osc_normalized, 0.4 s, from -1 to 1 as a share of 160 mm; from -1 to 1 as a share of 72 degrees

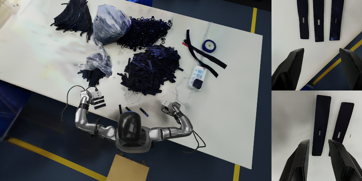R 181 -297 29, -1 0 -100, 78 -62 -1, 26. L 263 313 96, 0 -1 -100, -96 -28 1, 49. Camera -14 -26 1133, 32 0 -95, -2 -100 -1

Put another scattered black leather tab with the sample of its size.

[0.001, 0.222, 0.131, 0.004, 0.003, 0.450, -0.07, 0.000, 0.000, 0.000, 0.000, 0.000, 0.000, -0.22]
